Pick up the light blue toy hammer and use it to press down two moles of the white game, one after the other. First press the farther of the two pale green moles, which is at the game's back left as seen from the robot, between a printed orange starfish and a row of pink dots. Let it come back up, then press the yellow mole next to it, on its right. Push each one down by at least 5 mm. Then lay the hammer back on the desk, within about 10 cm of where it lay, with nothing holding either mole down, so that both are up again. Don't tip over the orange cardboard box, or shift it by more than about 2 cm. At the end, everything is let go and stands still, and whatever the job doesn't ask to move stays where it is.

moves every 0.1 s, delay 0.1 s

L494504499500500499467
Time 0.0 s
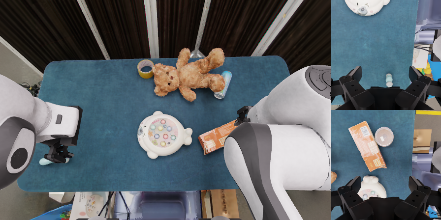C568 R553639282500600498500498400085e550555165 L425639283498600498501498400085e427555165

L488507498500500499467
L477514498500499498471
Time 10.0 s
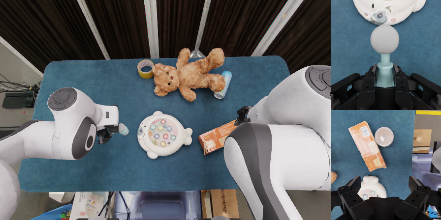C568 R553639282500600498500498400085e550555165 L440682301503600502510501401026e426547210

L533504512499500503490
L529504512
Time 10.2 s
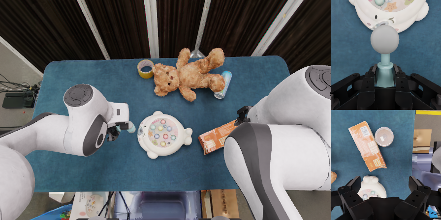C568 R553639282500600498500498400085e550555165 L447683304501600501510501401026e428547213

L518503507
L514503506
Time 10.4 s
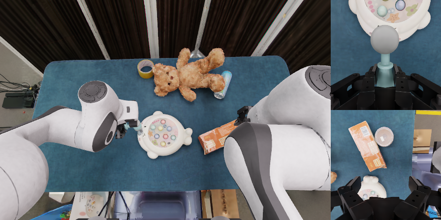C568 R553639282500600498500498400085e550555165 L453684306500600501510501401025e430548217

L514503505
L518504506
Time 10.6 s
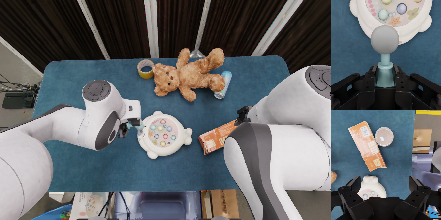C568 R553639282500600498500498400085e550555165 L455684307500600501510501401025e431548219

L514504505
L507502505
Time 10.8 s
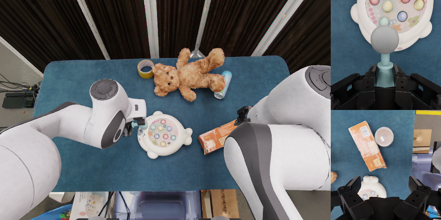C568 R553639282500600498500498400085e550555165 L459685308500600501510501401025e432549221

L506502504
L508502503
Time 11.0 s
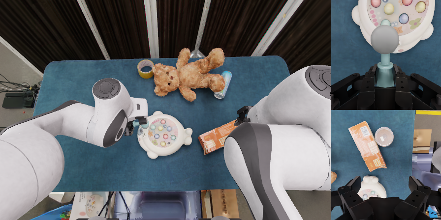C568 R553639282500600498500498400085e550555165 L460685309500600501510501401025e432549222

L508503502
L507502503
